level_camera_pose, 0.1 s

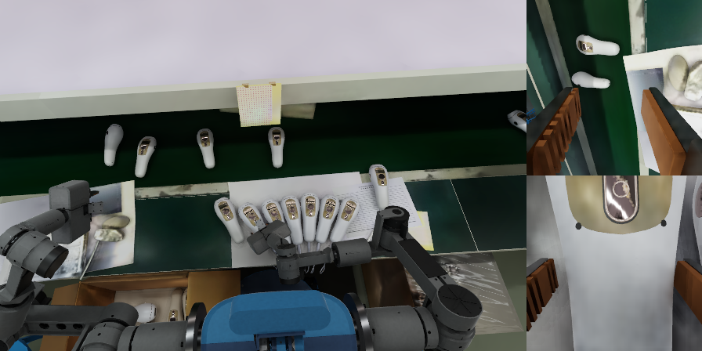R -34 1087 324, -28 85 45, 84 0 54, 61. L -493 760 318, -6 79 61, -8 60 -80, 32. Camera 1124, -2 89 46, 100 2 0
R491772331472585545584500554061 L377690330494579561492560420032

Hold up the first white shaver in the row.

R491772331471585545584500554060 L377690330494579561488560421031
